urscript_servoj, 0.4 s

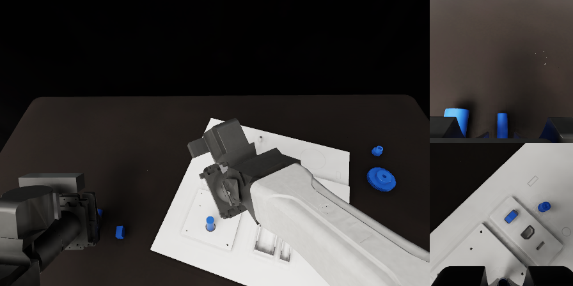R joints 26 112 82 -34 0 0, 384 -63 43, 39 19 -90, 44 -90 0, 9. L joints -5 88 37 7 -4 -3, 359 230 22, 72 0 -69, 0 -100 0, 33. Camera 175 -36 559, 59 0 -80, 0 -100 -1
servoj([0.4540, 1.9627, 1.4276, -0.5936, 0.0008, -0.0027]) # right
rq_move(222) # right
servoj([-0.0839, 1.5389, 0.6534, 0.1255, -0.0622, -0.0540]) # left
rq_move(140) # left

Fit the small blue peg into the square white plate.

rq_move(255) # right
servoj([-0.0880, 1.5698, 0.6593, 0.1577, -0.0674, -0.0553]) # left
rq_move(136) # left
